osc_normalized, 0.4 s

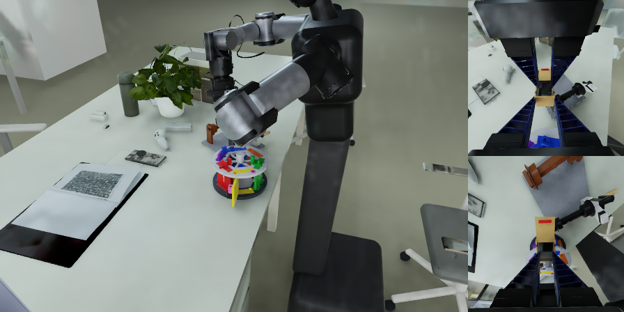R 352 -30 211, -8 11 -99, -83 -55 0, 27. L 336 -5 194, 50 -74 -45, -83 -55 0, 39. Camera -52 1177 834, 25 -80 -54, -96 -29 0

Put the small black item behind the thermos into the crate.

[0.024, -0.029, 0.130, -0.006, 0.022, -0.137, 0.30, -0.002, -0.001, -0.001, 0.000, 0.000, 0.000, 0.51]
